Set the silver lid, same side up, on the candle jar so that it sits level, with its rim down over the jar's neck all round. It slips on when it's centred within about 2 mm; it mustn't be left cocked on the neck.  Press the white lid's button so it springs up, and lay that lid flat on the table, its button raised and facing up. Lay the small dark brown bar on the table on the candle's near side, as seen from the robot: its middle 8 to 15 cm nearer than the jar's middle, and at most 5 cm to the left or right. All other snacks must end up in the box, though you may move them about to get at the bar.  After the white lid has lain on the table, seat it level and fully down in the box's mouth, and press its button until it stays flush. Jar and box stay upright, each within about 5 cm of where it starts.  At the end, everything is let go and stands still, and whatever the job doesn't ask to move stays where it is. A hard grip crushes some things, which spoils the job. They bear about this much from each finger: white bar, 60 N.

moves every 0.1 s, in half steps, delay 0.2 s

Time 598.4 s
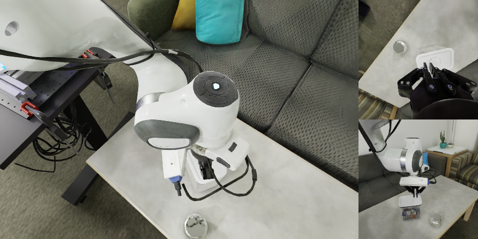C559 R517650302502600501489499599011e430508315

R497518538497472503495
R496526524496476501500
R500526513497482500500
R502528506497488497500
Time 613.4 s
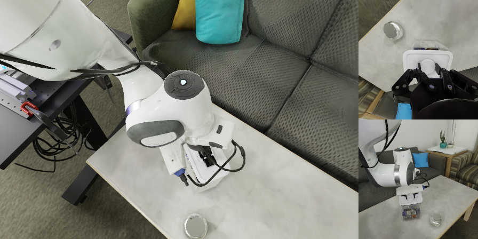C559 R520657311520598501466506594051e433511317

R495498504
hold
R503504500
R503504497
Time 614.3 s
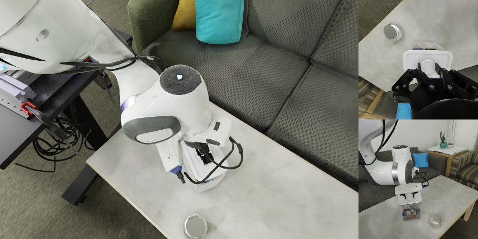C559 R518655311519598501467505594051e432508316

R506504498
R506504498
R505504496
R506504498
R504504499
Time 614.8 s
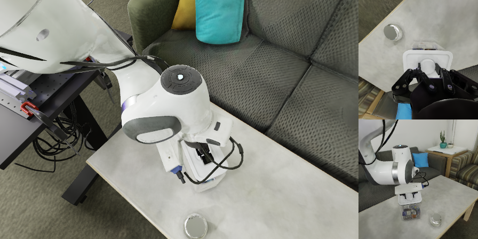C559 R518655311519598501467505594051e432508317

R503504500
R501506502
R500506500
R500504500
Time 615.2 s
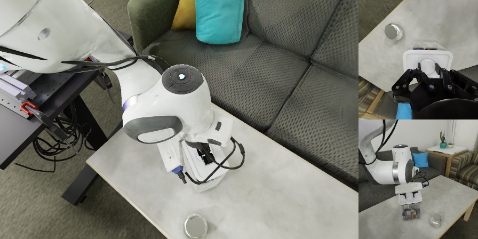C559 R519655311519598501467506594051e432508317

hold
hold
hold
hold
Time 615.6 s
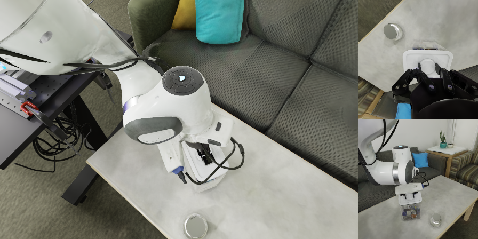C559 R519656311519598501466505594051e432508317

R499476498
R499454498
R471432506500500503490
R439416511499500506490
R403426520499500508490
R378440524500500510490
R369456529500500510490
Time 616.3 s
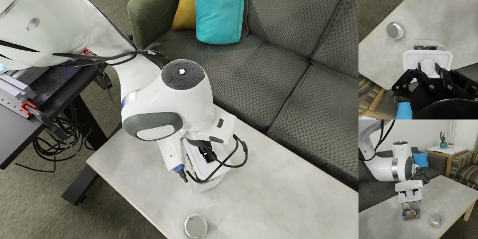C559 R520651311520598501467506594051e431505317

R396466525501500507490
R399474525499500506490
R399480525
R391484527498500504490
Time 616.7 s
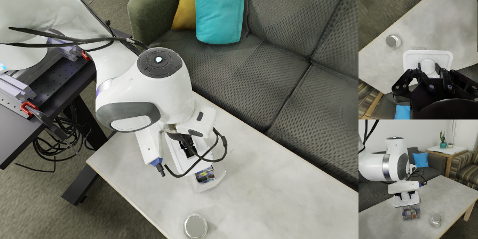C559 R505647313514599502466503594051e426495318

R412482522
R418494523
R422506525497502503490
R415522528
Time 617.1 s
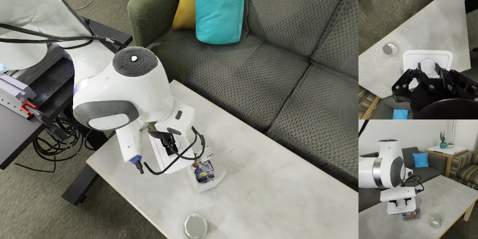C559 R493648315511599503465502594051e424492318

R433514526
R445526524500502503490
R455542524
R453560525503502503490
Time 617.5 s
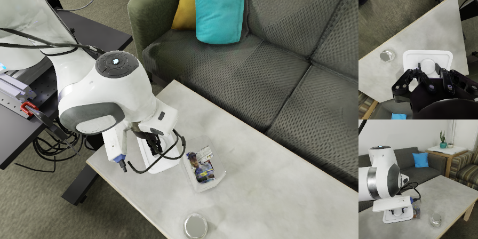C559 R482653317509600501465502594051e428492321

R465554523e547540516
R475566520504502502490
R481576515503502500490
R482588512501502502490
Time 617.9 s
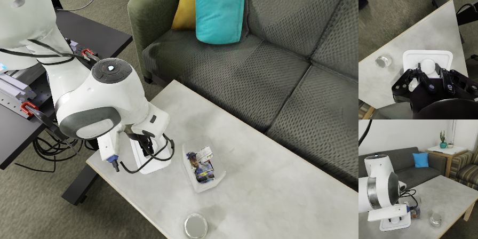C559 R475660319506600500465502594051e434496325

R487572513e551572518
R491578515504502502490e539578510
R493582511504502502490
R488588504
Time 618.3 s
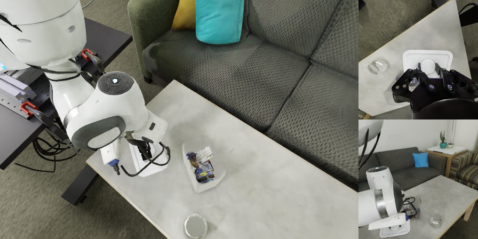C559 R473669319504600499465502594051e443505328

R488576507
R493570511506502501490e511568494
R497562513e501558486
R499554511
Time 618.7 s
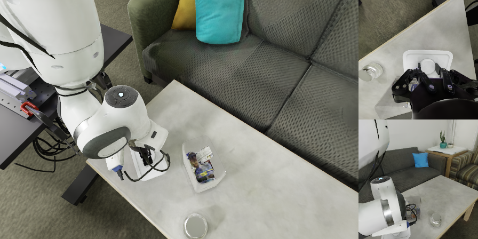C559 R472680319502600499465501594051e447515329

R495546507504502502490
R495538507
R493532508e489530483
R492526506
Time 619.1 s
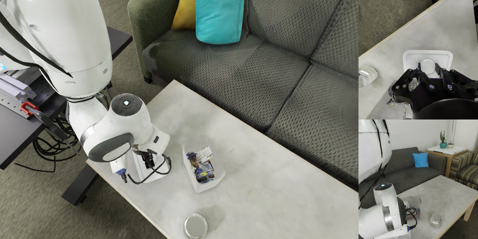C559 R472689320501600500466501594051e448524329

R491522508
R493522511
R493522511
R493520511
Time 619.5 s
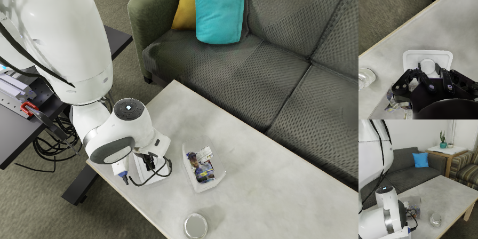C559 R472692319501600500466500594051e447527327

R493516511
R492510512
R493506513
R493504513
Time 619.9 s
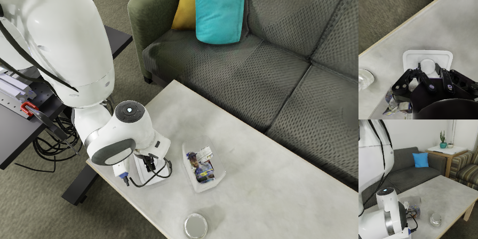C559 R472695319501600500466500594051e447529327

R493504513
R493504513
R493504513
R493504513
R493504513
R493504511
R493504511
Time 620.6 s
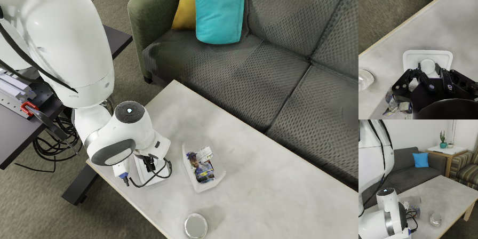C559 R472695319501600500466500594051e447529327

R493502508
R494502505
R494502505
R494500505
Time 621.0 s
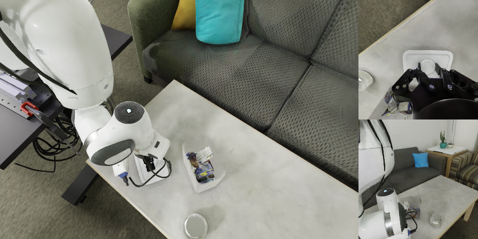C559 R472695320501600501467499594051e447530327

R495500504
R495500504500500500523
R495500504500500500523
R496500501500500500524
R497498497498500501516
R504492489497500500507
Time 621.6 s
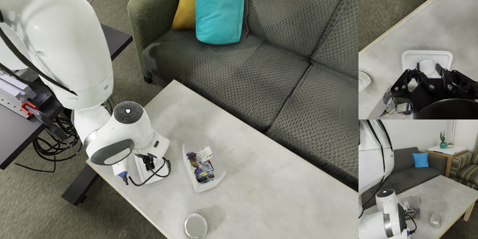C559 R471696322501600502467498594063e447530327

R507490487
R507490487
R507490489
R508492491
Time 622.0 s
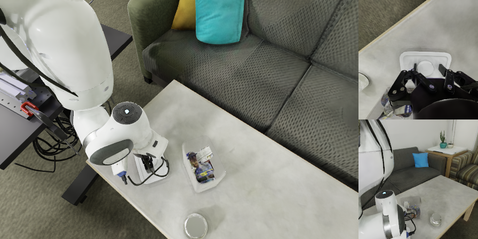C559 R470697322501600503467498594075e447531327

R506494495
hold
hold
R496478501
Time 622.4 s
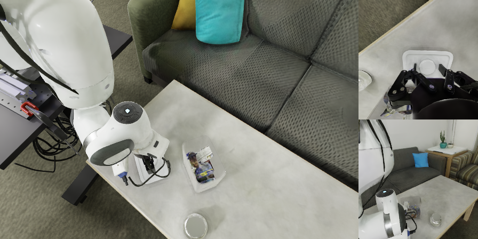C559 R472695321502600502466499594075e447530327

R496452501
R507422502504498505500
R517396502508498507500
R544378500516496507500
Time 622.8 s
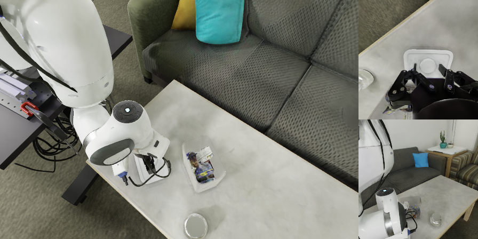C559 R472694320502600501467499594075e447529327

R562368491521496506500
R576374489525496508495
R586384498526494510495
R596398504526494510494
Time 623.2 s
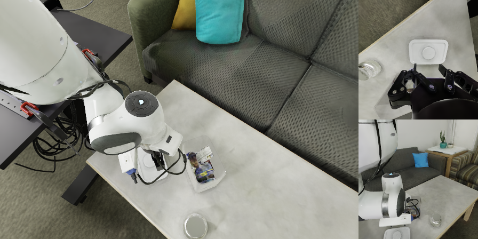C559 R482678319499600506469494595075e433516315

R609408504526494510500
R608428497522494508500
R602442489521496506500
R597458486519496505500
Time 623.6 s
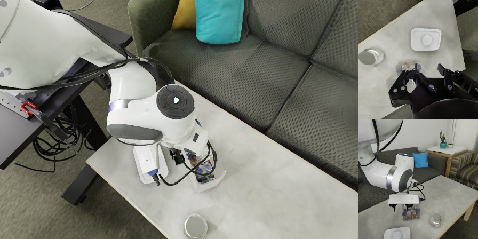C559 R496662319493598517468481593069e424510310

R570482487517498502500
R564514490516498500500
R559536491517500502500
R548538492514500501500
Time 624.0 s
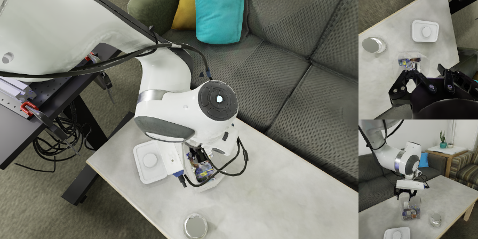C559 R507653318490597523468475591069e426511311

R538546493513500500500
R525548493509500498500
R518548490509500498500
R511538488506498498500
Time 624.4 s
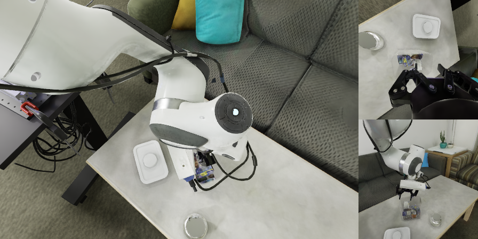C559 R513657318488596526468471590069e430518312

R510534484
R510530484
R510530484
R509530485
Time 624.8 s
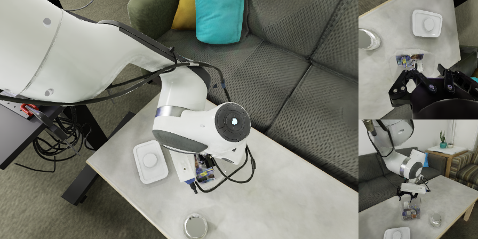C559 R514662319488595528469469590069e431523312

R509530485
R507530484
R507526484
R509520482
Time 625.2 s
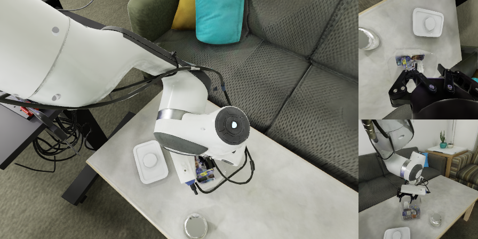C559 R514665320488595528469469590069e432526312

R509516482
R509512482
R507512484
R507510484
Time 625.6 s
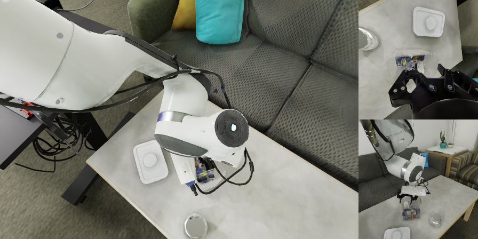C559 R514666319488595529469469590069e432527312

R506510488
R504508492
R502504499
hold
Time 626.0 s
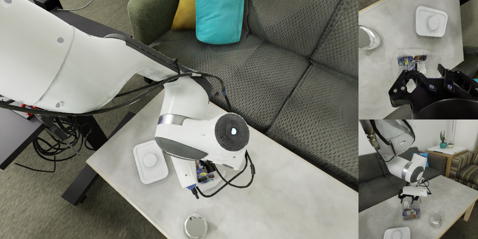C559 R515668317489595528467469589069e432528312

hold
R500496503
R498496501
R498496501
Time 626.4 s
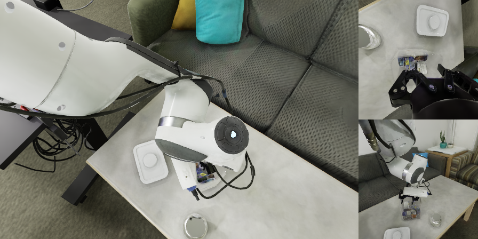C559 R515668317489595529467469589069e432530312

R497496500
R497496500
R497496500
R499496498
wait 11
R497514503
R497528503
R498542501
R498556501
R503562500502502499500
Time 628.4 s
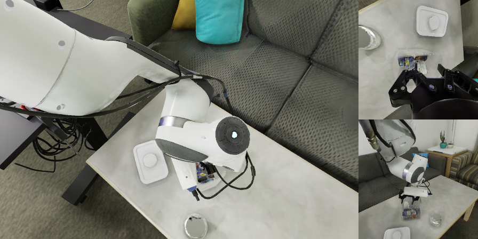C559 R515668317489595529467469589069e432529312

R509562498
R513556497
R515550496
R515544496
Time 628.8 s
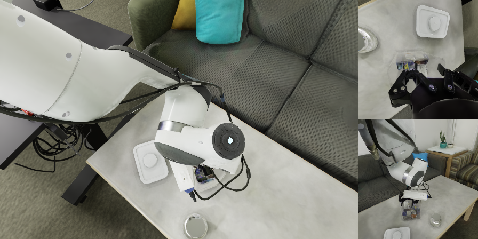C559 R513673318487595530468467589069e433533313

R515542496
R515540496e517530517
R513540497e518528519
R515540496
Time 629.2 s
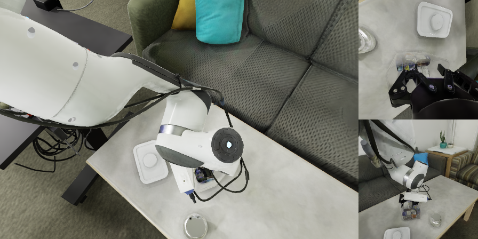C559 R513676318487594530468467589069e433536313

R515542496496502495500
R515538496496502495500
R513534494498502494500
R513530494498502494500
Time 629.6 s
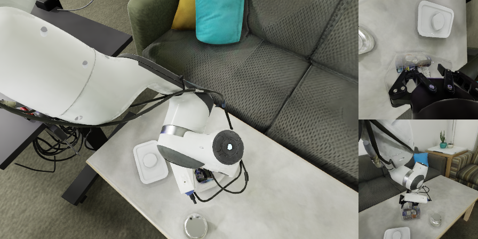C559 R513679318486594531468467589069e435537315

R513526494498504494500
R513526497498504494500
R513526497498502494500
R510524500
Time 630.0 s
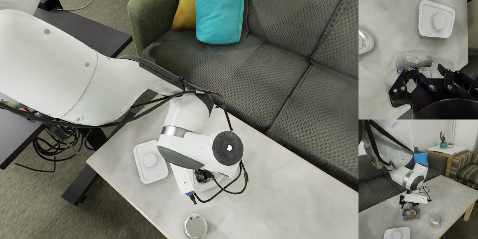C559 R513680317487594530468467589069e435539315

R507516499
R504508499
R503502497
hold
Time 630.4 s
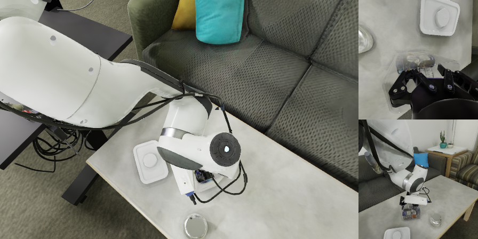C559 R515683318489595530468468589069e436541316

hold
hold
hold
hold
